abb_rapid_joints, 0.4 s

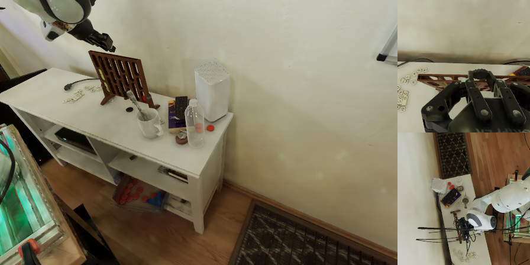R joints -39 14 56 -139 -140 169 -49, 493 218 277, 61 23 -76, 34 -94 0, 31. Camera 182 -577 570, 50 52 -70, 69 -72 -4
MoveAbsJ [-38.7,14.4,55.8,-138.9,-140.2,169.4,-49.4], vmax, fine, tool0;
g_MoveTo 31.1;

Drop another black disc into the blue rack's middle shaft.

MoveAbsJ [-38.7,15.2,55.7,-139.1,-141.1,168.3,-48.8], vmax, fine, tool0;
g_MoveTo 0.0;
